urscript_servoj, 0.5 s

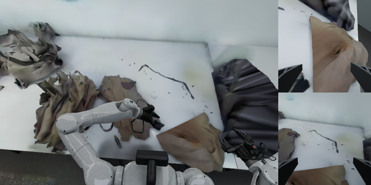R joints 23 59 4 -126 67 33 55, 257 -412 295, 89 38 -27, 39 -92 1, 89. L joints -9 -42 17 -112 -109 30 -13, 367 -69 160, 2 -83 -56, -85 -31 42, 90. Camera -95 43 1141, 57 3 -82, 8 -100 1
servoj([0.4030, 1.0368, 0.0726, -2.2041, 1.1695, 0.5805, 0.9628]) # right
rq_move(2) # right
servoj([-0.1657, -0.7317, 0.2898, -1.9469, -1.8995, 0.5228, -0.2349]) # left
rq_move(0) # left

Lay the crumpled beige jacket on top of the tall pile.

servoj([-0.4257, -1.1838, 0.6073, -1.8434, -2.2225, 0.5200, -0.0199]) # left
